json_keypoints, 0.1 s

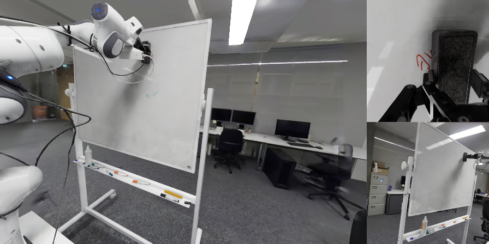R 599 -147 950, 98 19 -3, -19 98 1, 53. Camera -76 -698 669, 92 34 -19, 36 -93 8
{"arm": {"points": [481.1, -170.7, 954.2, 605.8, -183.3, 949.6, 591.7, -111.6, 950.5]}}

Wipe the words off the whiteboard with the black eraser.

{"arm": {"points": [484.2, -169.8, 954.2, 605.2, -163.9, 950.0, 598.9, -130.9, 950.2]}}
